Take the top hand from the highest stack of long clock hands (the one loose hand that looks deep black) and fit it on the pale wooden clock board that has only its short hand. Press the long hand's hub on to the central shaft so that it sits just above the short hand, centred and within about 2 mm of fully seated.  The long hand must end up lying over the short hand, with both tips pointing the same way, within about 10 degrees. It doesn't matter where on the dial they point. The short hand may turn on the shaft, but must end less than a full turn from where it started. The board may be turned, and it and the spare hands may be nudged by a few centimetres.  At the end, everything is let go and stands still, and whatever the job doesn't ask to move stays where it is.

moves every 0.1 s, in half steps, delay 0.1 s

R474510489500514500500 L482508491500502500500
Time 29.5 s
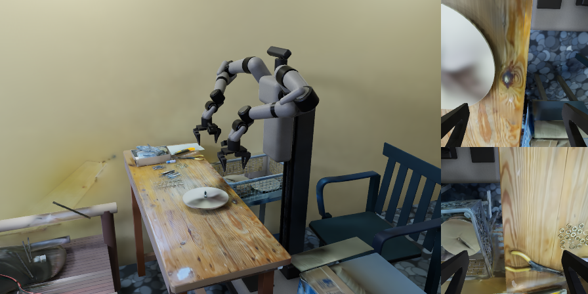C519 R483675741502600499406502467089e513589811 L514675655502600499594499535089e581587623

R451522476500528500500 L461516484500504500500
R458520475500524500500 L463514485
R474526472499522496500 L463516491502504501500
R459530471499528496500 L460522488503506499500
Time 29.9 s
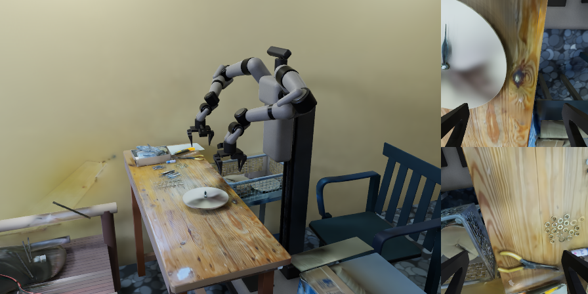C519 R473677739500600500402500483089e508595807 L509678652501600499594499533089e578589623

R461524473498522499500 L467518486e475506504
R469526472499522497500 L467518491502504501500e475506504
R462532470499530497500e472544452 L457520489501506503500
R464526475498524499500e478532460 L463518489
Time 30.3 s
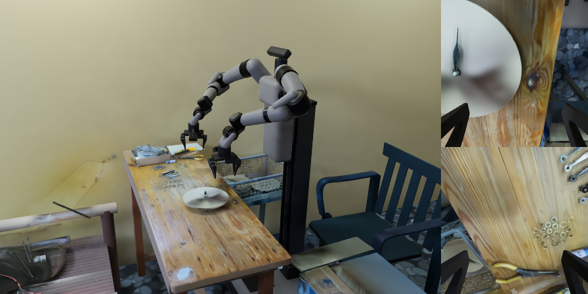C519 R463681735500600500400500502089e503603800 L502682649502600499595499531089e574591624

R469526472499522497500 L463518489502504501500
R456530468499530497500 L460524488502506501500
R467530474499524497500 L469522487
R472532471499522497500 L470522494501504498500
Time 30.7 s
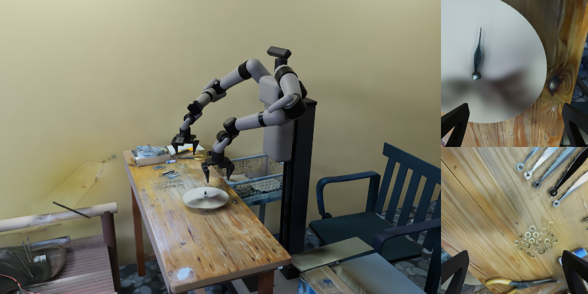C519 R453686731499600500402499522089e498611791 L495685646500600499596500528089e569595624

R460536469499528497500 L463526491503506499500
R464528475498524499500 L465522490
R477526475500518500500 L477522494501504498500
R476526477501518498500e491516452 L478520496
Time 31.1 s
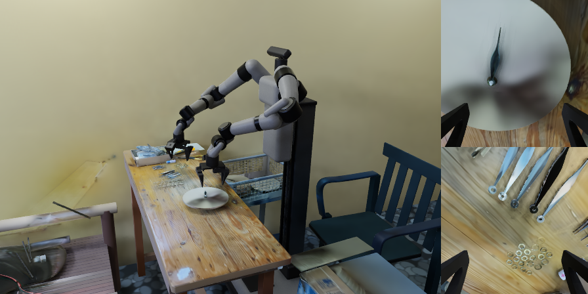C519 R445692728500600499408500538089e496618783 L489690644500600500597500526089e566599625

R475524481500518500500e491510454 L477518494
R484516479498514499500 L480514497502504501500
R481506474496508501500 L484512498
R488510479498510499500 L488510498
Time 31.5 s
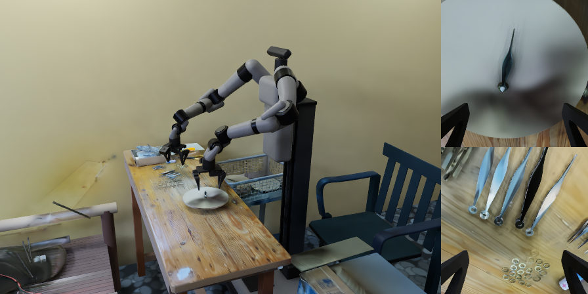C519 R440696726500600501413500550089e495621775 L486693643500600500597500524089e563602626

R490510486498512499500 L488508498
R492506487499510502500 L490508499501502498500
R499512491501510498500 L492506499
R499512491501510498500 L492506499500504500500
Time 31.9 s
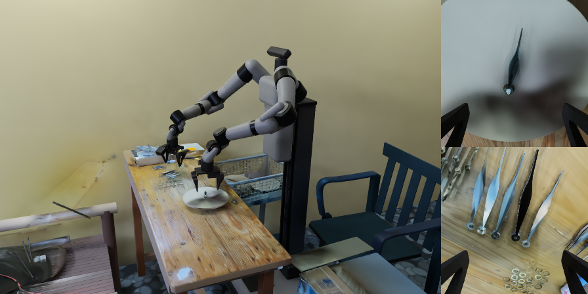C519 R437697724499600499417500556089e495622771 L484694642500600500597500523089e562603626

R496510492500510500500 L492506499
R497510490500510500500e498498482 L491506497
R502510494e496492488 L492504499
R503502491 L494502500
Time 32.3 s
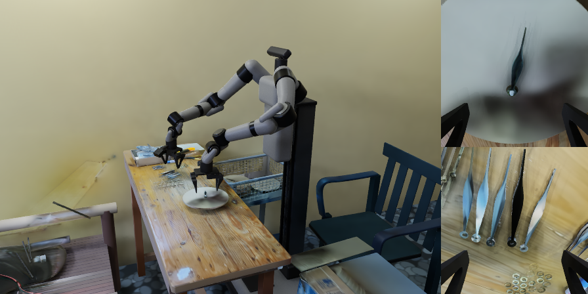C519 R436699725500600501422499563089e494624768 L483695641500600500598500522089e561604626

R498494489 L497502503
R501498490
R503502491
R503502491
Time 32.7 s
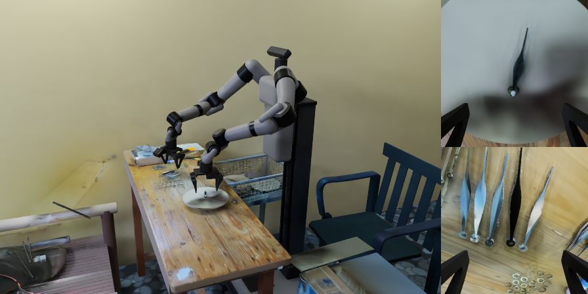C519 R436699725499600501423499563089e494623767 L483695641500600500598500522089e561604627

R503502492
R502500494
hold
hold
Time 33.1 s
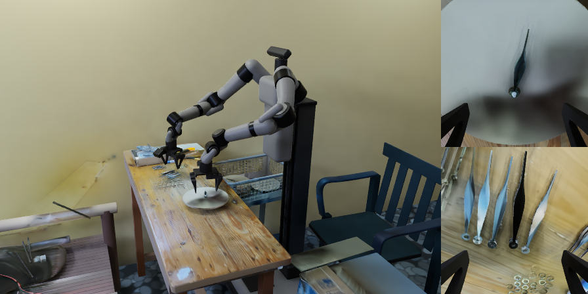C519 R436699724499600501422499563089e494623767 L482695642500600500598500521089e561604627

R505506504500500500460 L500504500500500500460
R508512507500500500460 L498506499502500501460
R511518510499500497460 L498508499502500501460
R512524521501502498480 L500510500500500500476
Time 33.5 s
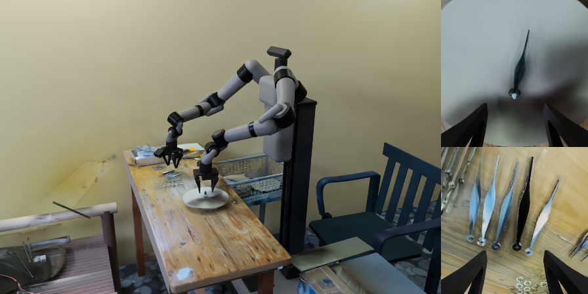C519 R437699723499600500421499561046e494624767 L482696641500600500598500521046e561605627

R507522515 L499510502500500500491
R506520506e498492499 L499508502
R499512504e494484498 L499506502
R495504509 L498508499
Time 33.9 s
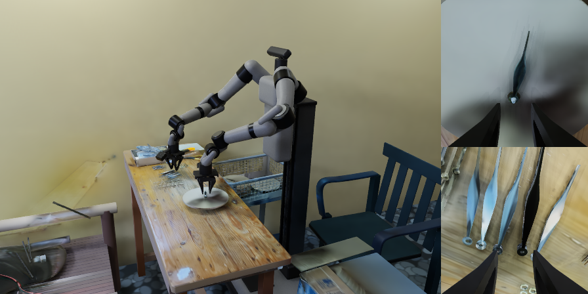C519 R439704724500600499421500561033e495625769 L483698642501600501598499521029e560606627

R494502506 L498510499
R496506505 L498512499
R495506507 L496506501
R495506507e495484496 L496506501
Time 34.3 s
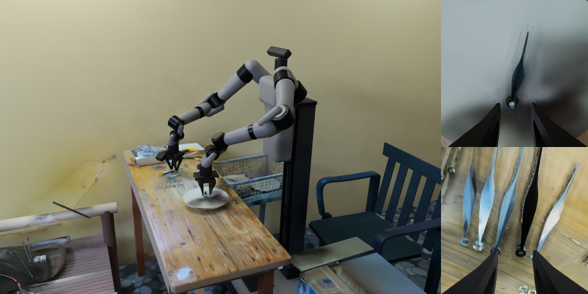C519 R438704724500600500421500562033e495624768 L483699642502600501598498521029e560607627

R497506503e494482494 L494508500
L496506499
R493496502 L496502501
L494498498
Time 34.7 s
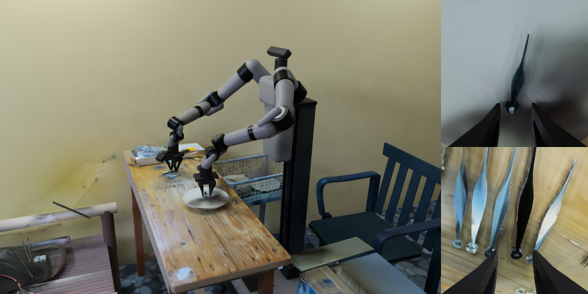C519 R438705725499600500421499562033e494622768 L483701642502600501598498521029e560607628

L496498499
L494498498
L494498498
hold
hold
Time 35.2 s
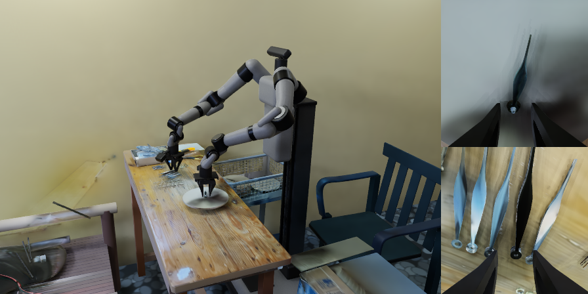C519 R438705725499600500422499562033e494622768 L483701642501600501598499521029e560607628

hold
hold
R500502500
R500504500
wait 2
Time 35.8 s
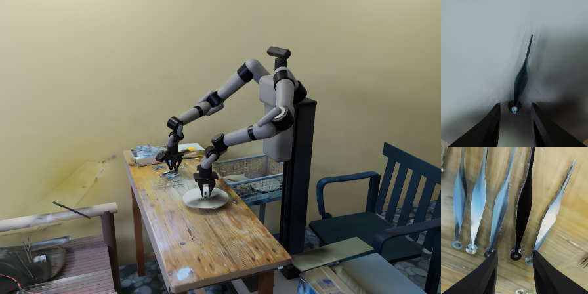C519 R438706725499600500422499562033e494622767 L482701642501600501598499521029e560607628

hold
hold
hold
R502504501
R502502501
hold
hold
hold
R499502502
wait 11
R501502498
hold
hold
hold
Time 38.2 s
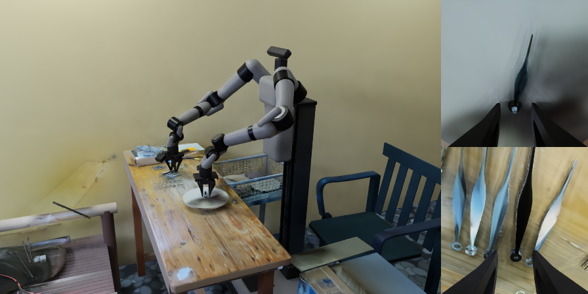C519 R438706725499600500422500562033e494622767 L482701642501600501598499521029e560607628

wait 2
R500500500500500500495 L500500500500500500495
R500500500500500500495 L502500501500500500495
R500500500500500500490 L500500500500500500490
R500500500500500500490 L500500500500500500490
R500500500500500500490 L500500500500500500490
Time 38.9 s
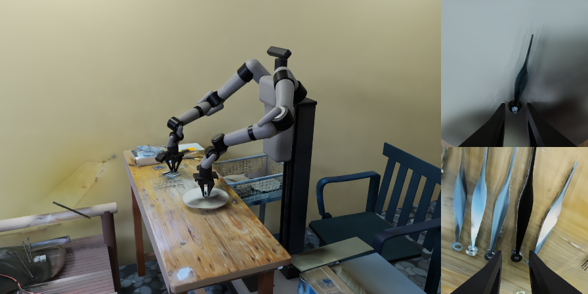C519 R438706725499600500422500562023e494622767 L482701642500600501598499521017e560607628

R500500500500500500490 L500500500500500500493
R499500502500500500491 L502500501500500500495
R500500500500500500494 L502500501501500498495
R499500502500500500495 L500502500501500498495
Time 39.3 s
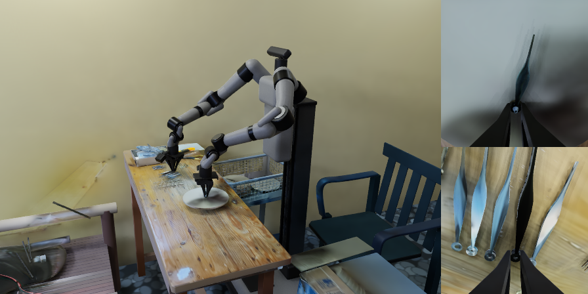C519 R438706725499600500422500562009e494622767 L482701642500600501598499521010e560607628

R499500502500500500495 L501500503500500500495
R499500502500500500495 L500500500500500500505
R499500502500500500505
hold
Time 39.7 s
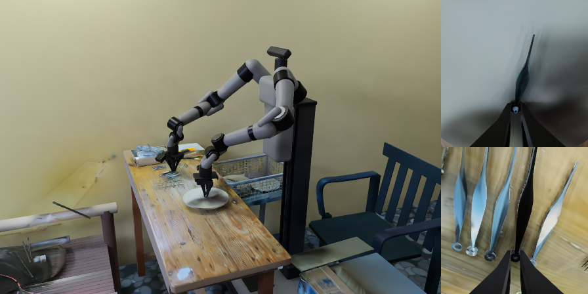C519 R438706725499600500422500562008e494622767 L482701642500600501598499521009e560607627

hold
hold
R500492500 L502500501500546500500
R500484500 L500500500500590500500
R499474502500484500500 L506500494498602499500
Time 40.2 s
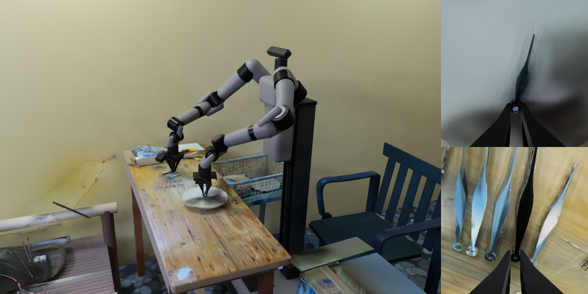C519 R438706725499600500421499562008e494621767 L481701644499600502600501498010e560607627

R499470502501474498500 L505500485496588499500
R490470503499478502500 L503500486496562499500
R482468504500478506500 L499500491497558501500
R490476503501476503500e494454504 L497500501499564502500
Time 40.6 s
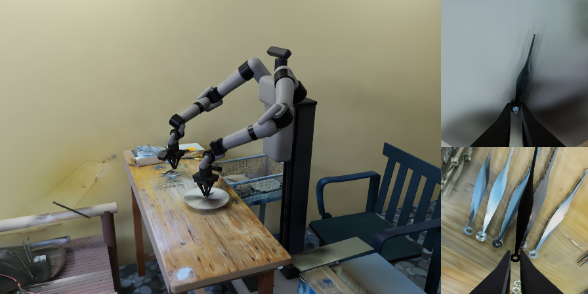C519 R439702724501600499413501549008e493615770 L483701642502600501582499442010e558605628

R492480504501478503500e495460502 L496502501499558502500
R487476502499486504500 L496502501500542500500
R490480503499482502500 L497502503502554501500
R497486501500474500500 L499500504502574501500
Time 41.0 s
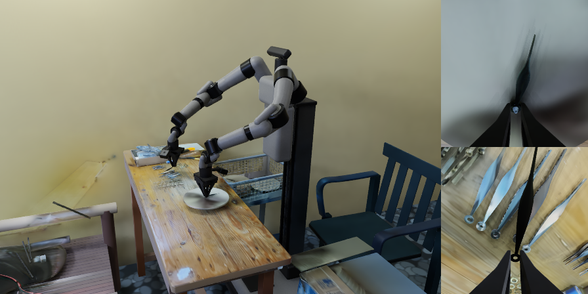C519 R439700725500600500406500535008e493609771 L482701642501600500553499415010e554606630

R494484500499474502500 L499502504500566500500
R489482500501470504500 L495500509502578501500
R491484501501464503500 L495502509502598501500
R493488502499478502500 L500502511503564499500
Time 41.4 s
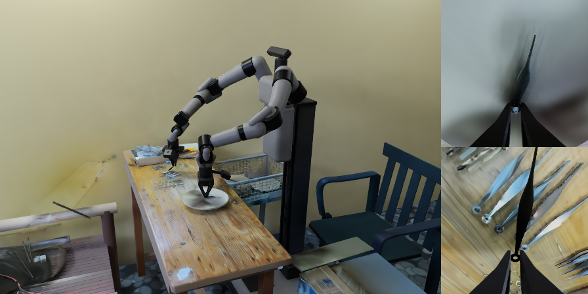C519 R439699724501600500401501514008e493605772 L482701641500600499501499400010e549609633

R489488500 L501500515503530499500
R491492501 L506500508501508498500
R494492498 L503500503
R494492498 L503500503
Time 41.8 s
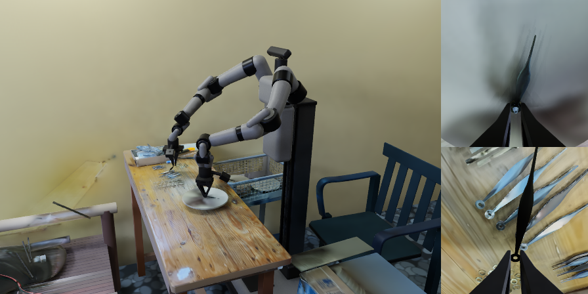C519 R439698725501600500400501508009e493603773 L482701642500600500481500402010e548611634

R494494500 L501500503
R494494500 L501500503
R496496501
R496496499
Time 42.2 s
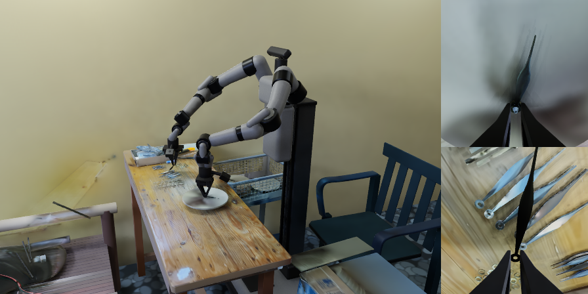C519 R439698725501600500400501508009e493603773 L482701642500600500481500402010e548611634

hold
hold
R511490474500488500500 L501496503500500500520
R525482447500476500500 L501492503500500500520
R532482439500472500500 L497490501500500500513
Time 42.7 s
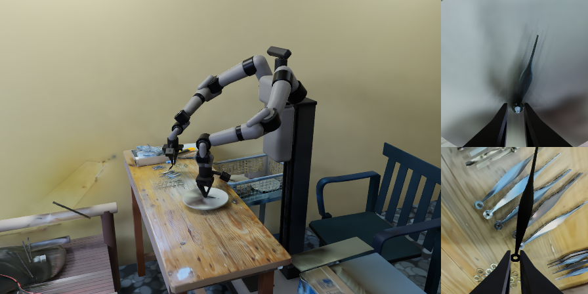C519 R439696723499600500400499504006e493602772 L482700644500600500480501402021e548610633

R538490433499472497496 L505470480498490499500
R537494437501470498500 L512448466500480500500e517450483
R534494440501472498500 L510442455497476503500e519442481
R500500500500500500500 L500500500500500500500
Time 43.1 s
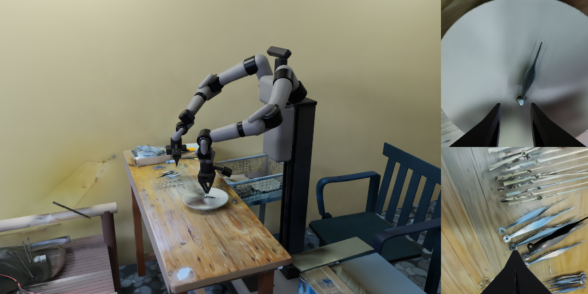C519 R445693710499600500401499485000e492600769 L484694642502600502488503401028e549606632

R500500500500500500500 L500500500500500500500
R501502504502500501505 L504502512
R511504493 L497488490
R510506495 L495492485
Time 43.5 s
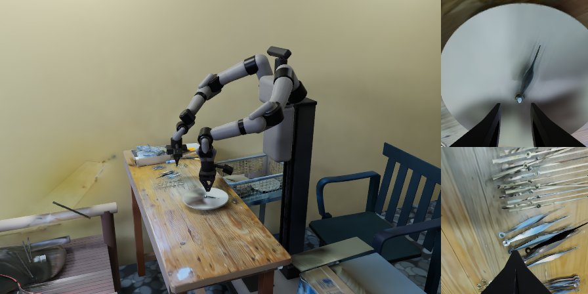C519 R445692709498600499401498484000e492599768 L485693643502600504489504401028e550604631

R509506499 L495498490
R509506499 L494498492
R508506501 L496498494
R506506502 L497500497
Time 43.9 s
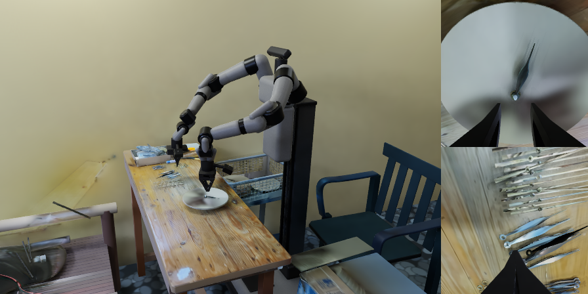C519 R445692708498600499401498483000e492599768 L485692642502600503489503401028e550603631

R504504501 L497500497
R504502499
hold
hold
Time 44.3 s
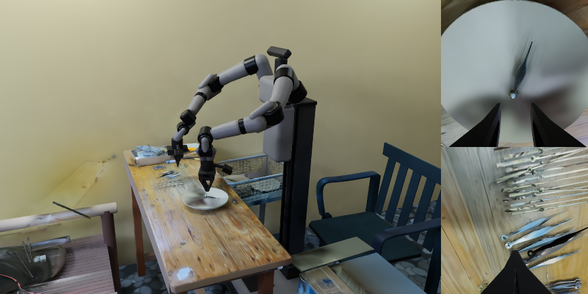C519 R446693709498600499402498483000e492600767 L484692641501600502489502401028e551603631

hold
R486502497496514499520 L508480477500490500500
R474504495494526500520 L517458457498480499500
R477502494494522500514 L510462459497484501500
R484506492494522500500 L511468457497484501500
R477508488491530501500 L523474453500480500500
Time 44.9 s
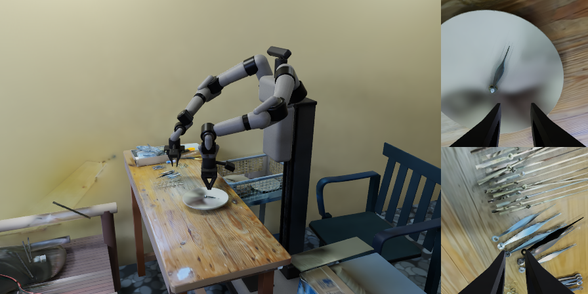C519 R442693708498600498400497496018e492602766 L487686634501600501500501400028e554598629

R482504491494522500500 L520482462500486500500
R485508495494520498500 L521480446496482501500e518468496
R476508489492528499500 L526482445498478499500e518468496
R479506493493522502500 L516482461499486502500
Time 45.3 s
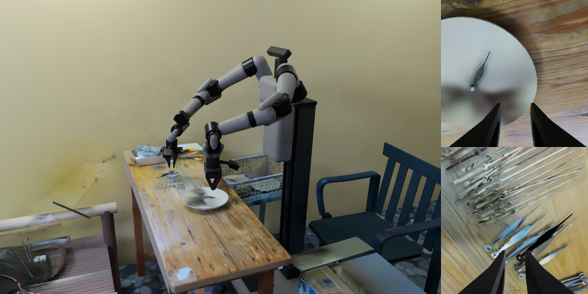C519 R437694708496600494401497513018e492606763 L491683626501600501513501401028e558594627

R486510493494522500500 L520484450497484501500
R479512493492530499500 L526486445500480500500
R482506491494522500500 L518488460500484500500
R486510491494522498500 L520488454499482502500
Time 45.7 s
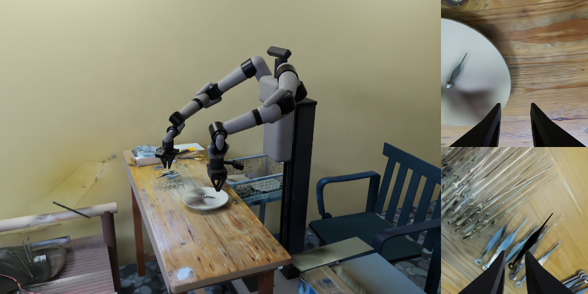C519 R432695707493599491405496530018e492610760 L495680616502600500524499403028e561591627

R478514490494530500500 L523488447499480502500
R484510492494522500500 L517490459499484502500
R488512492494520500500 L523492453500482500500
R482514491494526500500 L524494451500480500500
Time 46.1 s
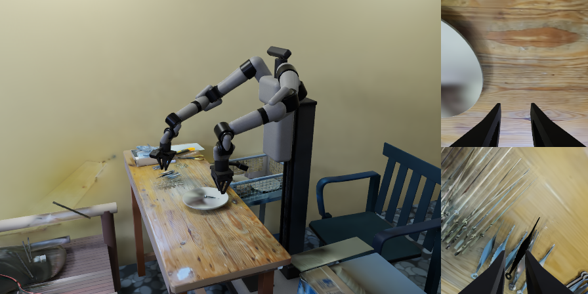C519 R428697706491599489411497545018e492612755 L500678606501600499536498407028e564589626

R485510495494522500500 L518494462502484501500
R491512490494518500500 L517496470502488501500
R487510495496518501500 L518498472502488501500
R486508497497516501500 L518500472502488501500
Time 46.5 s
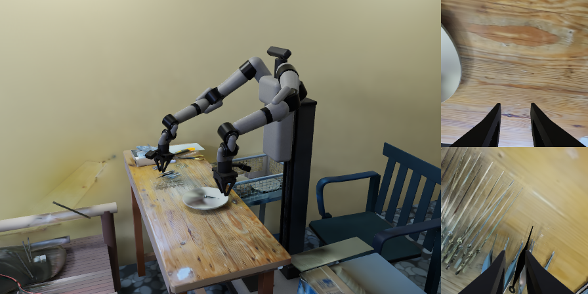C519 R425699705489598486419499559018e493614751 L502676597500600498546498411028e565589625

R489508494496512501500 L515500476502490501500
R488506492496510501500 L510500484502492501500
R489504494497512501500 L510500489503492499500e494494504
R494502494496510501500e502508494 L510500491503492499500e494494504
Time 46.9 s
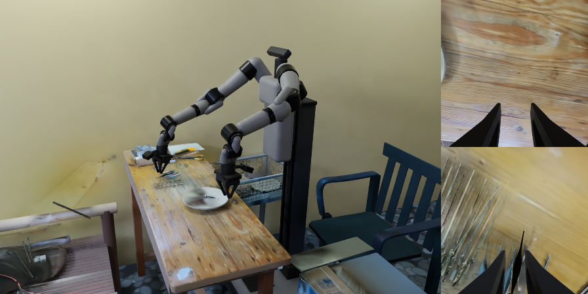C519 R422700706488598487425500566018e493614746 L505676592501600497552497415028e565589625

R494502492495510502500e500510500 L502498494502492501500
R496506501497510501500 L496498501501494503500
R497506503498512499500 L499500497499494502500
R498504495496510501500 L505500491500494500500
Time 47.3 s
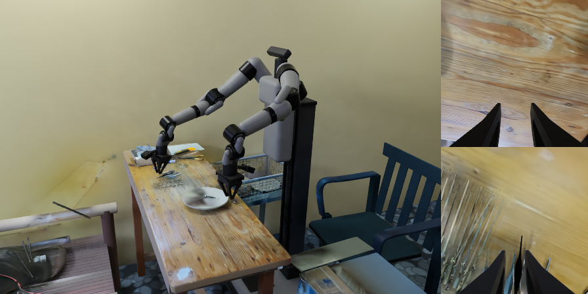C519 R421700705486598485430501571018e493614744 L506676590500600498557498418028e565588625

R497504497497508501500 L505500491500494500500
R498504499498506499500 L503502497
hold
hold
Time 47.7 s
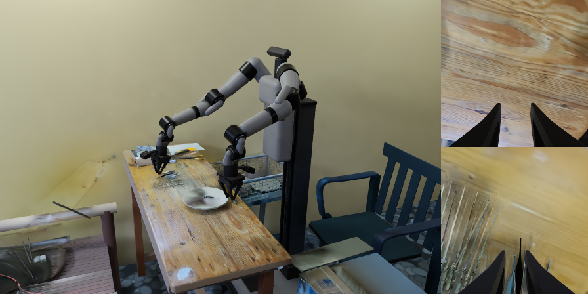C519 R420700705485598485433500574018e493614743 L507676589501600498559498420028e565588625

hold
R499504502
hold
hold
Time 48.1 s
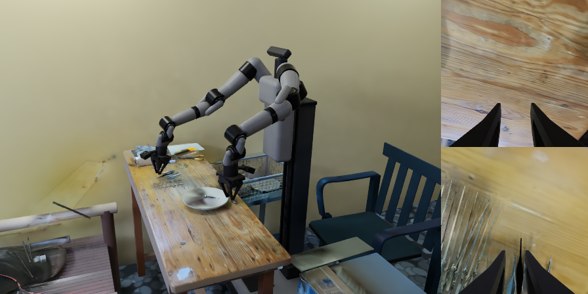C519 R421701705485598486433501575018e493614743 L507676589500600498559498420028e565588625

hold
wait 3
R495510502497502501500
R490518503497504503500
R494520504499506502500
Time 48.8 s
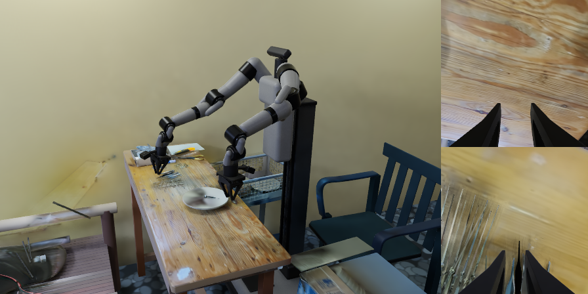C519 R419701705483597485434501575018e494615742 L507676589500600498559498420028e565588625

R501518498
R503514492
R501510492
R500504494
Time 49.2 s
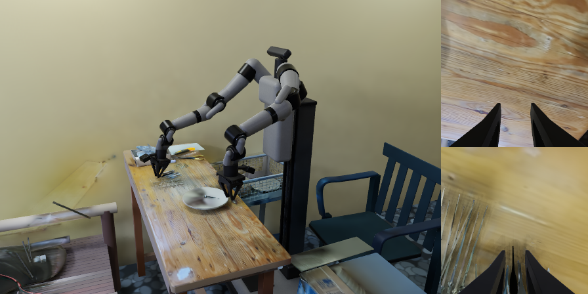C519 R419706706483597485436500577018e495619741 L507676589500600498559498420028e565588625

R500504494
R499504496
R499506496
R499504496
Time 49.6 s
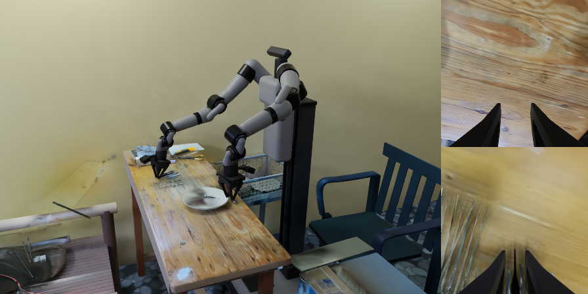C519 R419707706483597485436501577019e496621740 L507676589500600498559498420028e565588625

R499506496
R501506496
R501504496
R500500500
